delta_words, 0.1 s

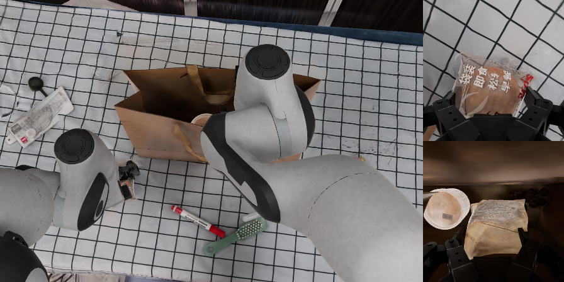R 87 945 317, 0 100 0, 100 0 -7, 65. L -240 1069 215, -1 100 -1, -92 -1 -39, 85. Camera 1095, 0 96 29, 100 0 0

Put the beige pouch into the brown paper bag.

R left 5 down 5 away 5 tipaway 0 close 40 L down 5 away 4 tipaway 0
